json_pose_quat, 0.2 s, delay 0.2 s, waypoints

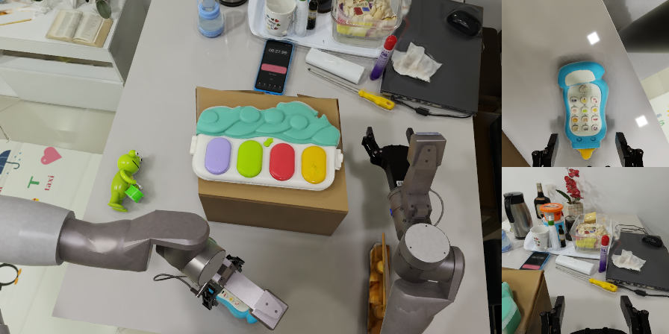R 573 -239 217, 96 12 -27, 12 -99 0, 70. L 262 42 84, -7 -13 -99, -89 46 0, 70. Camera 161 -24 927, 39 6 -92, 14 -99 0
{"right": {"position": [0.573, -0.239, 0.217], "rotation": [0.039, -0.794, -0.048, -0.604], "gripper": 0.070}, "left": {"position": [0.262, 0.042, 0.084], "rotation": [0.062, 0.517, -0.853, 0.036], "gripper": 0.070}}

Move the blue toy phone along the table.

{"left": {"position": [0.262, 0.040, 0.075], "rotation": [0.061, 0.517, -0.853, 0.033]}}
